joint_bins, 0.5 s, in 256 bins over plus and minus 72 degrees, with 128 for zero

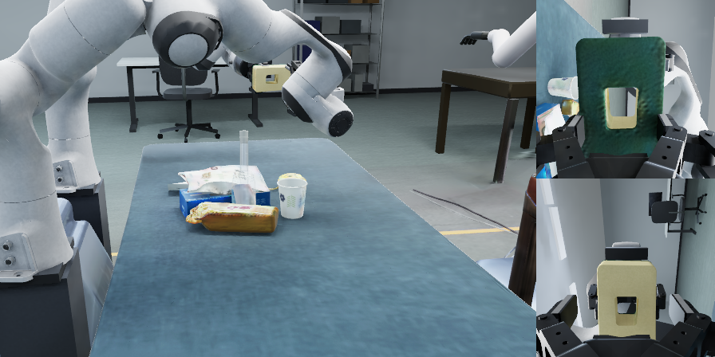R joints -15 55 43 -88 75 109 -88, 616 187 291, -16 97 18, -3 17 -98, 85. L joints 35 18 -10 -117 -70 89 1, 559 251 301, 18 -97 -18, 3 -17 98, 60. Camera 278 -1250 477, 18 93 -30, 98 -19 0

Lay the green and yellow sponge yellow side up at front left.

133 129 129 131 130 131 129 255 128 128 128 128 128 128 128 179
